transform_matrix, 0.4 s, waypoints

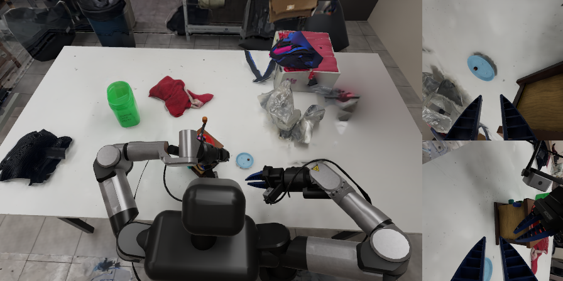R 271 -167 157, 17 79 -59, 46 46 76, 18. L 383 -64 122, 31 -49 -82, 5 87 -50, 24. Camera -130 -32 1051, 55 3 -83, 5 -100 0
right matrix: -0.870 0.462 0.171 0.271 0.400 0.462 0.791 -0.167 0.287 0.757 -0.587 0.157; gripper: 0.018
left matrix: -0.950 0.052 0.308 0.383 -0.110 0.867 -0.486 -0.064 -0.292 -0.495 -0.818 0.122; gripper: 0.024

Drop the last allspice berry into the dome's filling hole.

right matrix: -0.872 0.457 0.176 0.271 0.401 0.460 0.792 -0.167 0.281 0.762 -0.584 0.157
left matrix: -0.924 0.236 0.302 0.390 0.070 0.878 -0.473 -0.086 -0.377 -0.416 -0.828 0.110; gripper: 0.025
